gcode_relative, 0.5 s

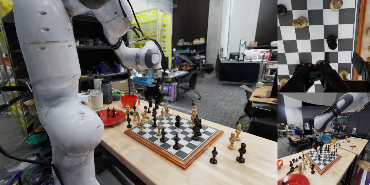R 479 137 136, 0 -1 -100, 4 100 -1, 42. Camera -100 -405 431, 64 73 -26, 75 -66 -3

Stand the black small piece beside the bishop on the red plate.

G91 G1 X0.3 Y-0.8 Z-13.0 A0.0 B0.1 C0.0 S41.6
